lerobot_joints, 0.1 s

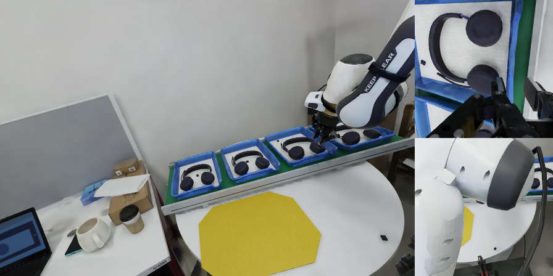R joints -53 34 24 -124 -50 178 -64, 597 -233 189, 42 -7 -90, -89 17 -43, 30. Camera 58 315 599, 90 -17 -40, -28 -93 -24
{"j1.pos": -52.5, "j2.pos": 33.7, "j3.pos": 23.5, "j4.pos": -123.5, "j5.pos": -50.2, "j6.pos": 177.8, "j7.pos": -64.4, "grip.pos": 34}

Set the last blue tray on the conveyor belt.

{"j1.pos": -52.6, "j2.pos": 33.1, "j3.pos": 23.7, "j4.pos": -123.9, "j5.pos": -49.9, "j6.pos": 177.5, "j7.pos": -64.6, "grip.pos": 33}
